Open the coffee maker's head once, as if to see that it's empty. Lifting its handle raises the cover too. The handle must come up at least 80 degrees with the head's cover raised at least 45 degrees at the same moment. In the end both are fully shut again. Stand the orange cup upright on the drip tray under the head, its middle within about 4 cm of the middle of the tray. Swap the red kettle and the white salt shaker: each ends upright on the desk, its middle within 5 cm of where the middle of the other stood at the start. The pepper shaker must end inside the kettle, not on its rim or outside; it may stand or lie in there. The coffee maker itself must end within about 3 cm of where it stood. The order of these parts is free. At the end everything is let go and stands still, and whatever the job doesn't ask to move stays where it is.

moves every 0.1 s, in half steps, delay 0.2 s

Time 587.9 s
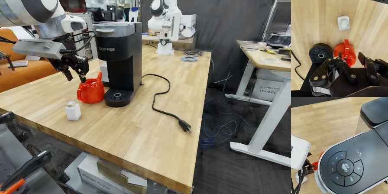C530 R437555376504596526403498524054e419405298

R501498494
hold
hold
hold
hold
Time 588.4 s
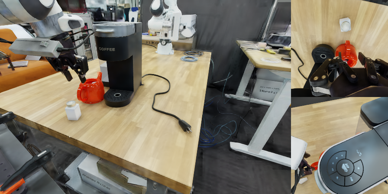C530 R437555374507597525403500524054e415404298

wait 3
R497502502
R497530502
R497558502
R496572508e561550587
R500580507e577560584
R506604508e611578576
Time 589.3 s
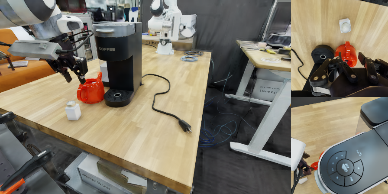C530 R437556374507596526403500524054e416405301

R512594506e603572562
R520600507e611578549
R523598513
R516574521
R507548525
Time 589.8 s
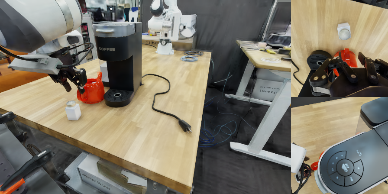C530 R436567372507597525403501523054e426411308

R505524524502502503460
R507510520503502500460
R508504514502500499460
R507504512502500499460
R506504508502500499468
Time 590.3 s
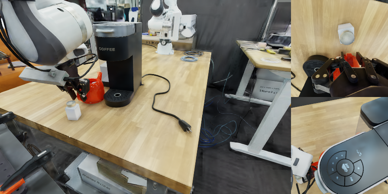C530 R436574373506597524403500524037e434418312

R504504505500500500477
R499480498500500500485
R496454495500500500485
R482430486500500500485
R469408473
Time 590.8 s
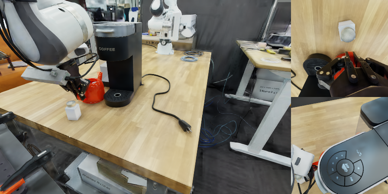C530 R437573375506597525403500524015e434417311

R472416474
R480432480501498494490
R489450486501498494490
R494464489
R495472491
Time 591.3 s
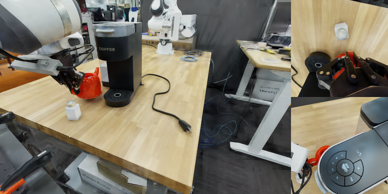C530 R434566373505597524403499525015e424411310

R495476494
R498478497e483486485
R497484500e489490489
R498490501
hold
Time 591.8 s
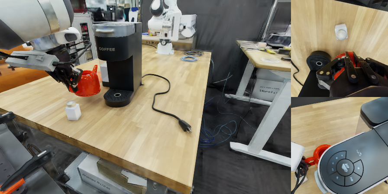C530 R433563371505597524403499524015e419408309

hold
R504504499
R503506500
R503506500
R501506502
